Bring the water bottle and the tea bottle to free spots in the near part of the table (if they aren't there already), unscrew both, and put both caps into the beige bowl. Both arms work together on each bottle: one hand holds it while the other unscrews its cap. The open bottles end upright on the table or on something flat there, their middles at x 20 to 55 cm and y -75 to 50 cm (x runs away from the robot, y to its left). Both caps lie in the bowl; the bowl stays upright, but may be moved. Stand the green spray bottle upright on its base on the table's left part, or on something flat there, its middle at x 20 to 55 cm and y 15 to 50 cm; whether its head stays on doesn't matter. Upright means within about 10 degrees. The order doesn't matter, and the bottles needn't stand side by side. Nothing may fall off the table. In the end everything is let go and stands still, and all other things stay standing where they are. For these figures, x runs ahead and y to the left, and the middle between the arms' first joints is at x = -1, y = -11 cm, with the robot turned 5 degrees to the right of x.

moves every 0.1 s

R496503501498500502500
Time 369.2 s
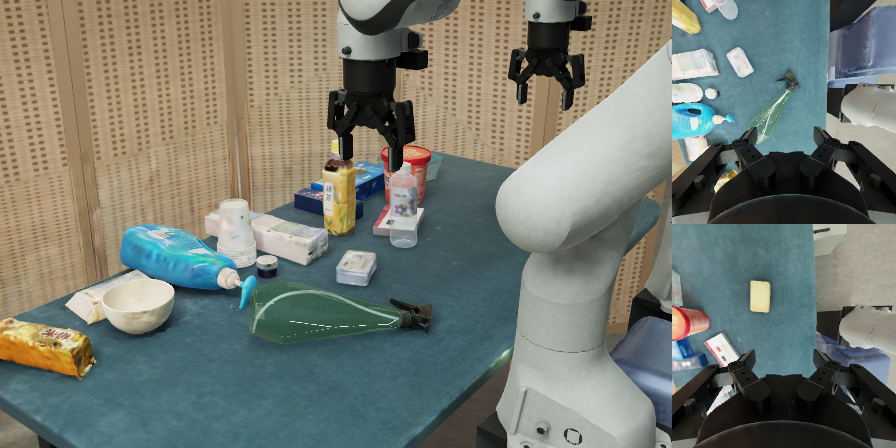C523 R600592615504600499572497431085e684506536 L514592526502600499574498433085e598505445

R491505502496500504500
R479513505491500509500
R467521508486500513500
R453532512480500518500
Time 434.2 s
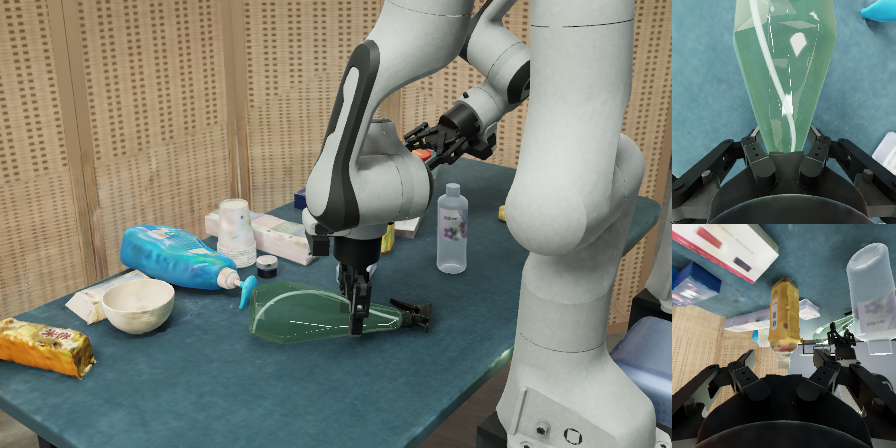C523 R536621619423545455551500414085e633505583 L507659529493600499483500599063e550502487

L499501501500500500460
L500501501500500500460
L500501501500500500460
L500501501500500500460
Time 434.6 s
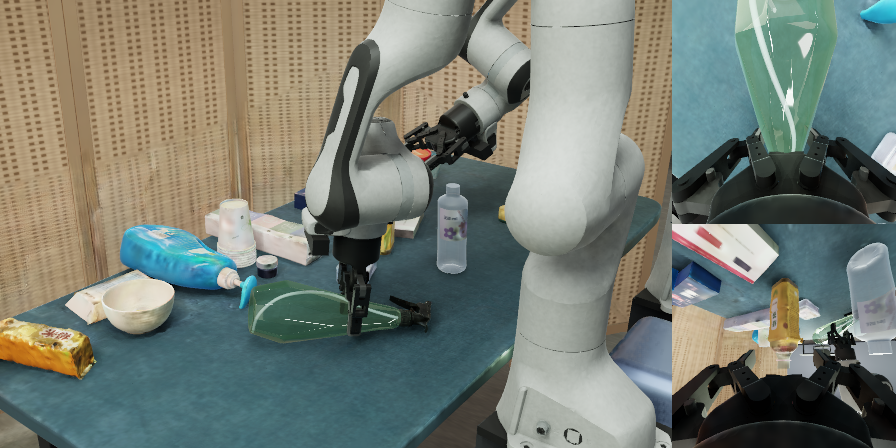C523 R536621619423545455551500414085e633505583 L506659529492600499483500599058e550502487

hold
hold
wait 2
L500495501501500498490
L500489501502499495490
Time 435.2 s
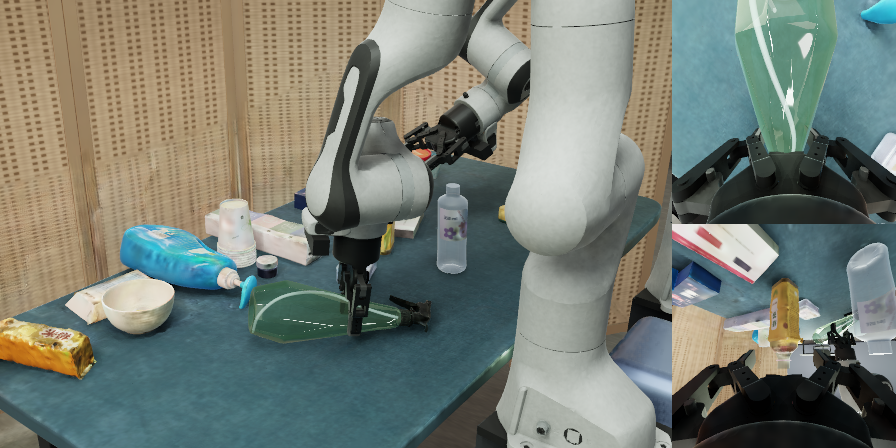C523 R536621619423545455551500414085e633505583 L507659529493600499483500598058e550502487

L500483500503499493490
L499476498504500492490
L496467496506499489490
L494459496508498485490
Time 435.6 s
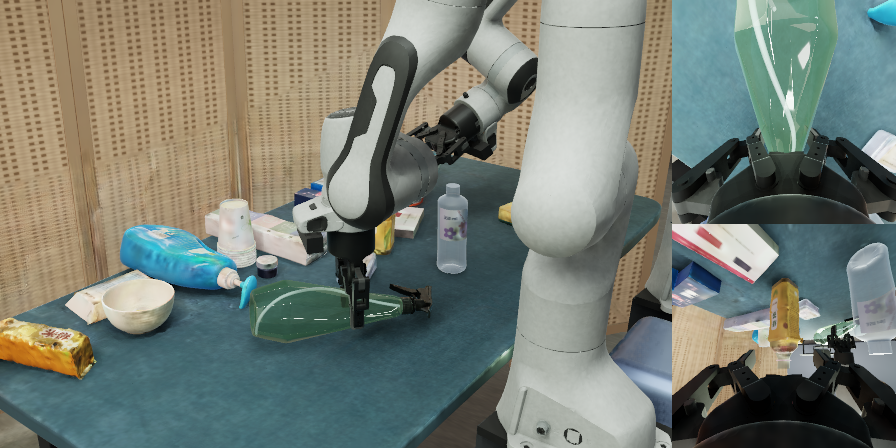C523 R536621619423545455551500414085e633505583 L507655528504600502478499598058e556501484

L490454497511497481490
L487451497514496479490
L484451496516495477490
L482453495517495475490
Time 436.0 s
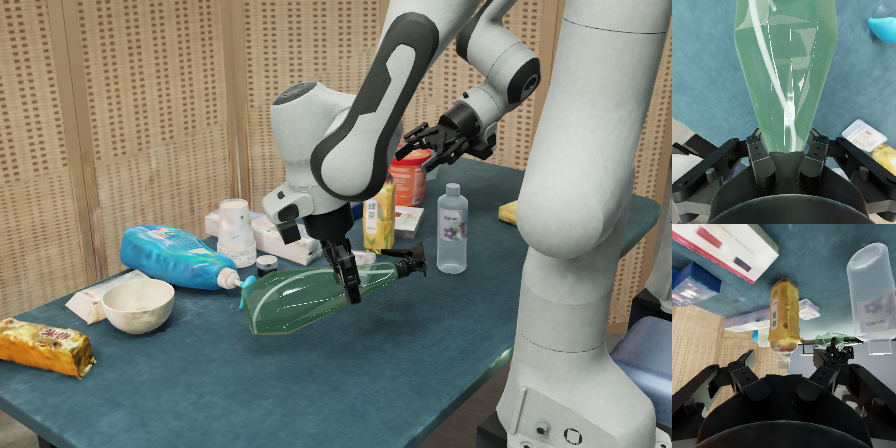C523 R536621619423545455551500414085e633505583 L505642526526596512471496596058e562498478

L482455496518494473490
L481457498519494472490
L480460500520493471490
L478465502520493471490
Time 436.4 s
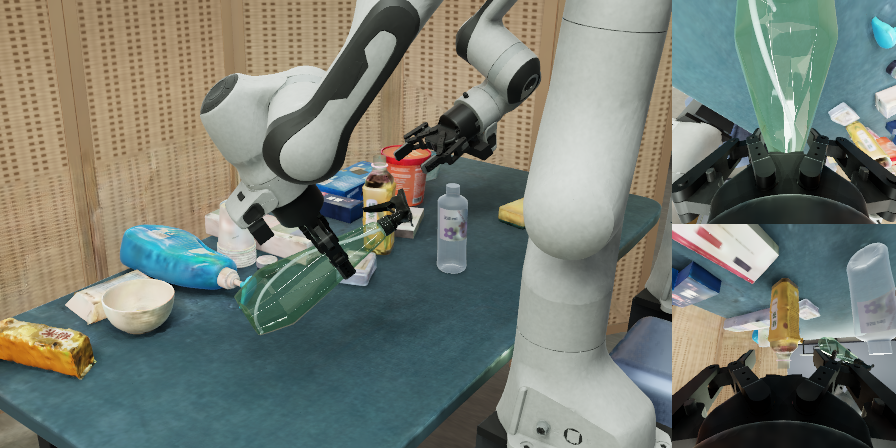C523 R536621619423545455551500414085e633505583 L502627521550582528461493592058e558499475

L476471503521493471490
L475476504521493471490
L474480504521493470490
L473482504522493470490
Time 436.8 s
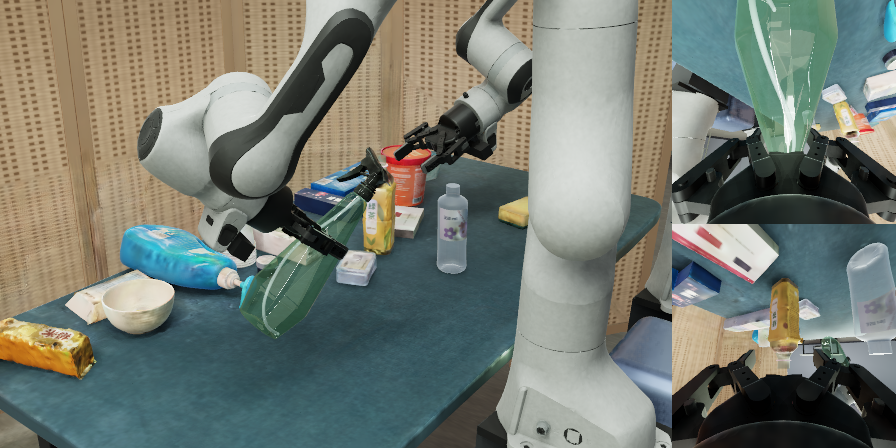C523 R536621619423545455551500414085e633505583 L499619519569559543451494587058e544503475

L471485503522492471490
L470487503523491472490
L470492502523491472490
L470496501523490472490
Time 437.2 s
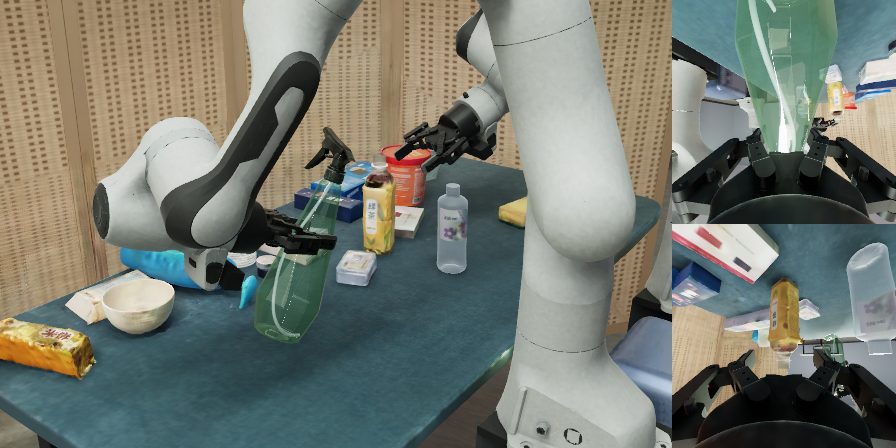C523 R536621619423545455551500414085e633505583 L495614517578529555442499582058e527512475

L471503501522491474490
L471508500521490475490
L474511502518492481490
L476511503516492485490
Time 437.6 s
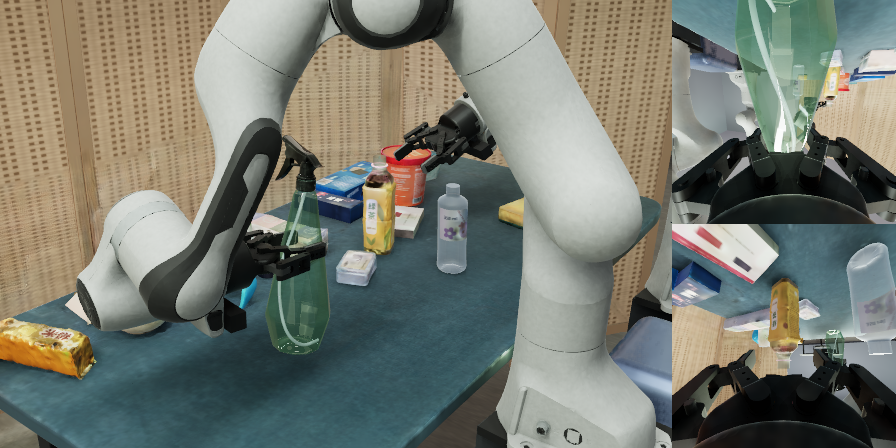C523 R536621619423545455551500414085e633505583 L491618515578501563437505578058e512525473

L480506506512494492490
L482499508510495497490
L484494509509496500490
L485490509508496502490
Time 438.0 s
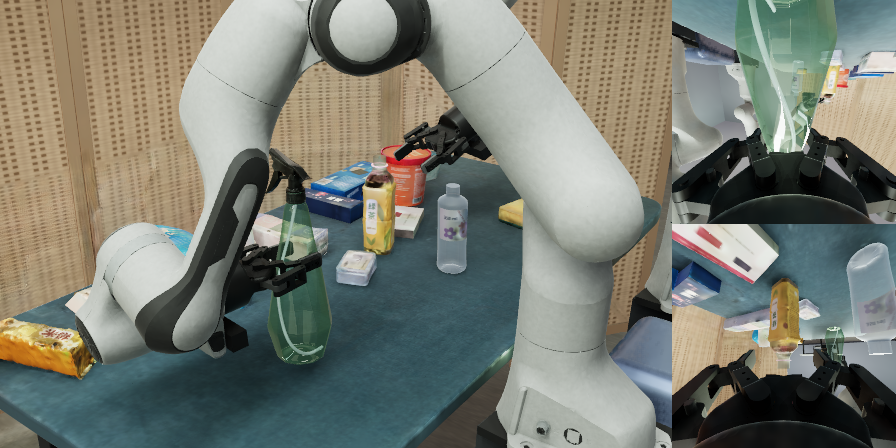C523 R536621619423545455551500414085e633505583 L489620514577494564437506577058e507531472

L487490509508496502490
L488492509507496502490
L491494507506496501490
L494497504505497501490
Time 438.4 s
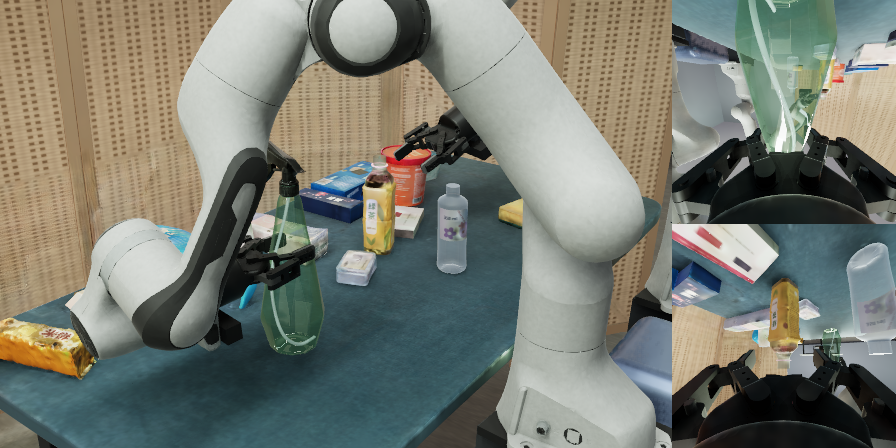C523 R536621619423545455551500414085e633505583 L487618516575493565435503576058e507531472

L497500501504498501490
L499502499
L500503499
L501502500
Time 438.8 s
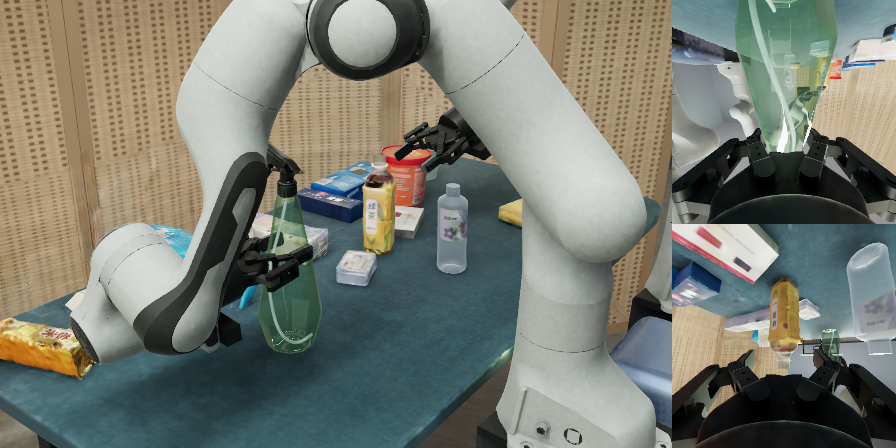C523 R536621619423545455551500414085e633505583 L486618516574491566433500574058e507531471

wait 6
L501500500
L501501500
L501504500
L501506500
L501509500
L501512500
L500512500
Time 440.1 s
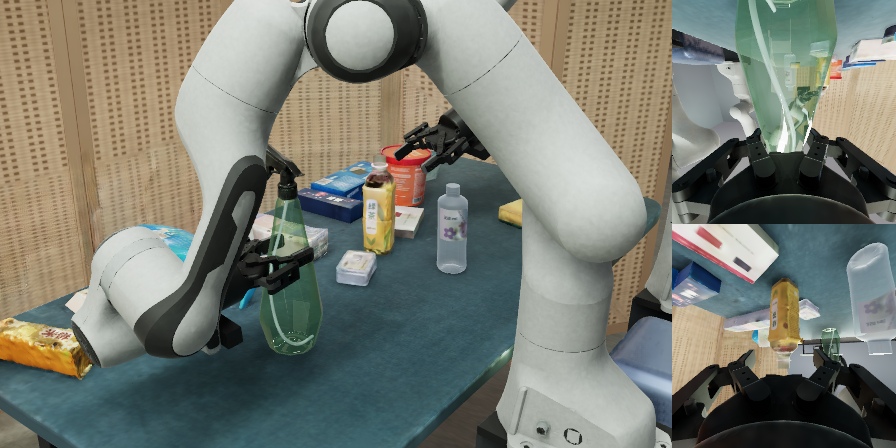C523 R536621619423545455551500414085e633505583 L486619516574490566433500575058e506532471

L500514500
L499515500
L499514500
L499514500
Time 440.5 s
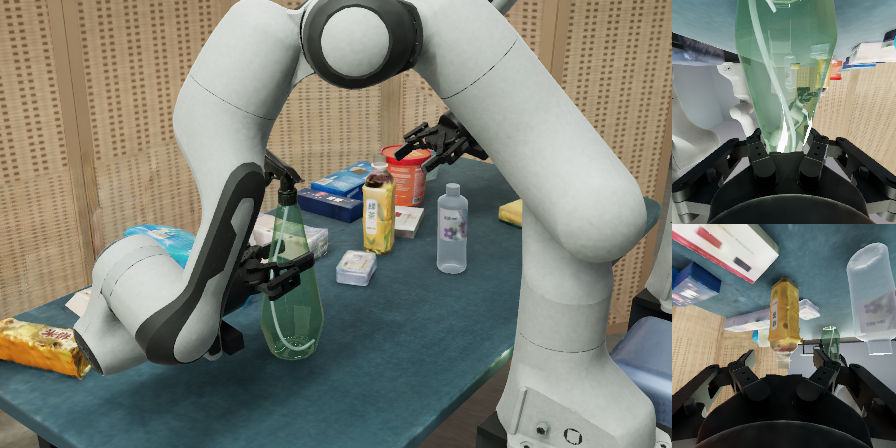C523 R536621619423545455551500414085e633505583 L486621516574490566433500574058e505534471

L499513500
L499512500
L499511500
L499509500
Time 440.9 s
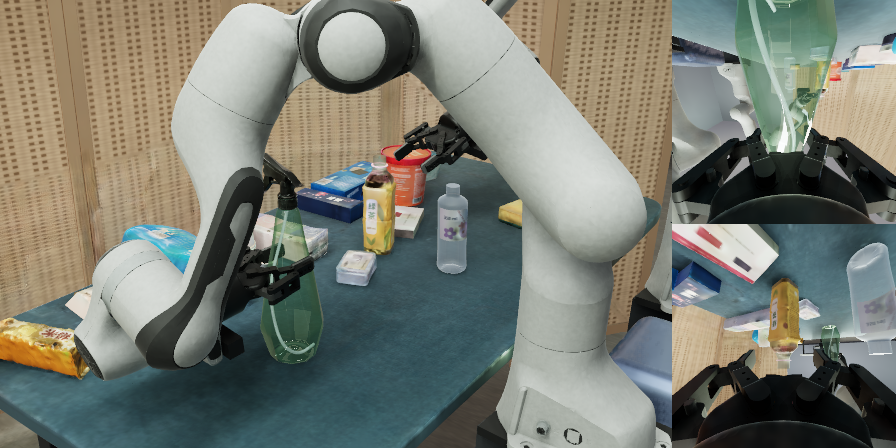C523 R536621619423545455551500414085e633505583 L486623516574490566433500574058e504535471

L500508500
L500508500
L500508500
L500508500
L500508500
L500507500
L500507500
L500500500500500500490
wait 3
L500500500500500500527
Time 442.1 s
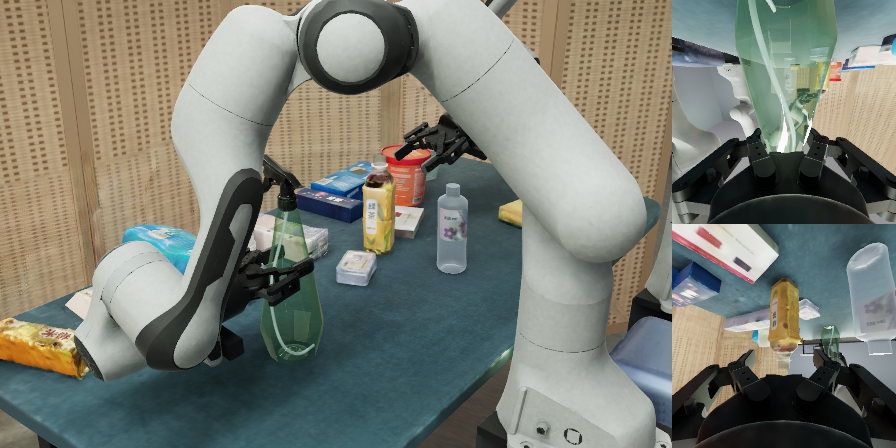C523 R536621619423545455551500414085e633505583 L486623516574490566433500574058e504535471

L500500500500500500527
L500500500500500500527
L500499500500500500520
L501497500500500499509
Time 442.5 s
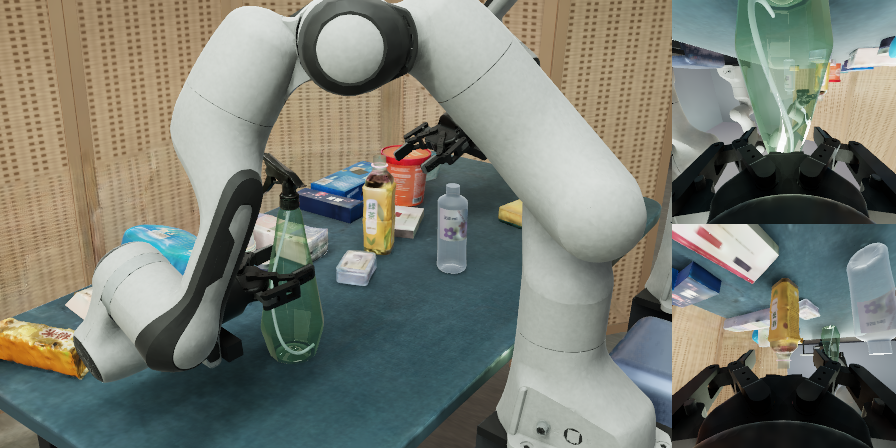C523 R536621619423545455551500414085e633505583 L486624516574490567433500574085e504535471

L501497500
L501497500
L501497500
L501497499
L501497499
L501497499
L501497499
L499496498
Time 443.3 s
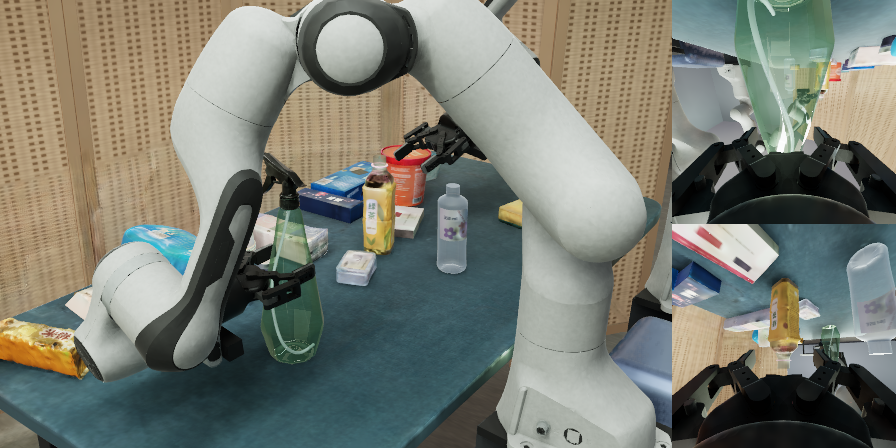C523 R536621619423545455551500414085e633505583 L486624516574490566433500574085e504535471

L497496496
L490493491
L484490486
L476486479
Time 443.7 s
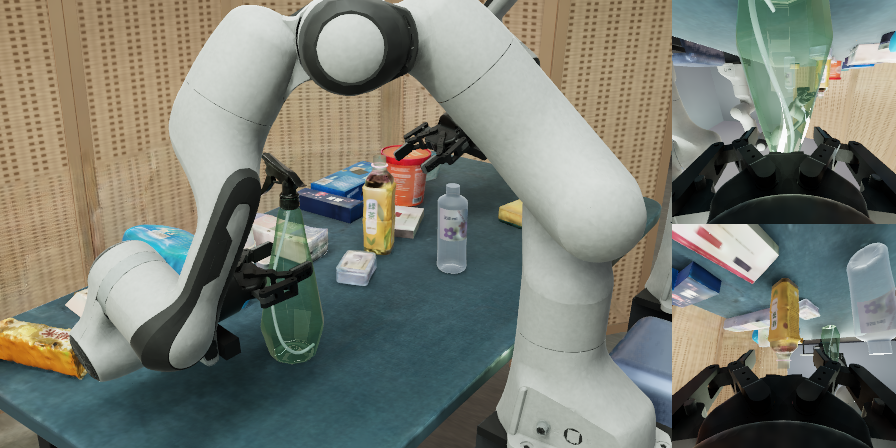C523 R536621619423545455551500414085e633505583 L485622515574489566433499574085e504535471

L471484474
L467483470
L466484468
L469488470
